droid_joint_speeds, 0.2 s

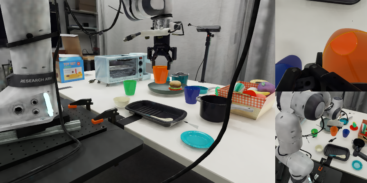R joints -12 7 2 -134 -1 142 -20, 508 -92 175, 0 -2 -100, -20 98 -1, 78. Camera -133 -615 296, 66 70 -28, 73 -68 0

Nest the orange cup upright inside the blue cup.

[-0.10, 0.21, -0.01, 0.42, -0.01, -0.21, -0.58, 0.57]
